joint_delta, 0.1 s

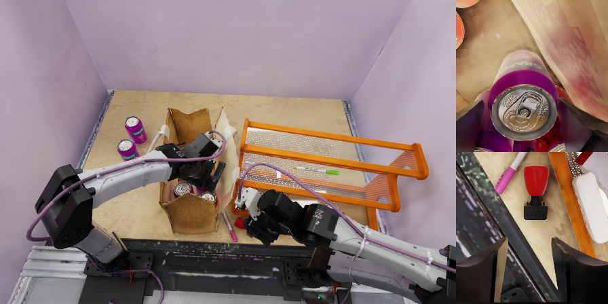R joints 63 51 37 -42 2 1, 104 -116 113, 29 49 -82, 87 -49 2, 45. L joints -45 90 64 -38 -8 -20, 252 66 102, 39 -22 -89, -41 -91 4, 75. Camera -127 -15 860, 55 0 -83, 4 -100 2

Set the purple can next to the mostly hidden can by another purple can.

R500500500500500500501 L501518495521507499499
